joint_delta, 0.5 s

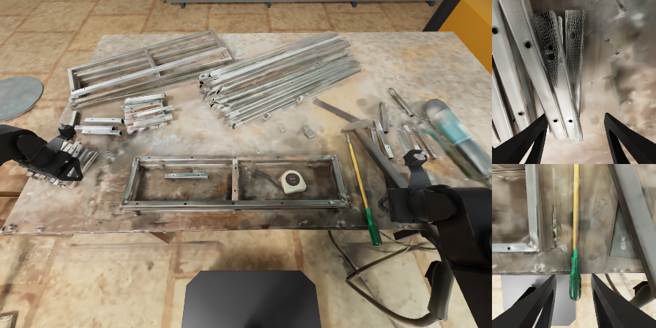R joints 16 27 -2 -120 -25 -11 82, 390 -310 111, 35 1 -94, 1 -100 0, 37. L joints 41 -58 -67 52 70 -21 -56, 507 528 36, 1 -1 -100, -26 -96 1, 61. Torso joints 0. Base. Camera 219 24 592, 50 0 -87, 0 -100 0

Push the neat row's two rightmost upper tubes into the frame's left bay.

R500500500500500500500501 L500500500497500499500460 B500500500
